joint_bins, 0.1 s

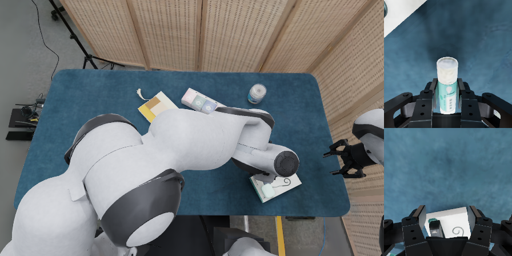R joints -24 8 -19 -134 13 129 -22, 350 -548 132, -6 23 -97, -97 -25 0, 54. L joints -31 39 -26 -108 64 146 40, 403 -289 53, 37 -7 -93, 14 99 -2, 22. Camera 156 -15 858, 38 0 -92, 7 -100 2

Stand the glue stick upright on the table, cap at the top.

128 128 128 128 128 128 128 161 128 128 128 128 128 128 128 0
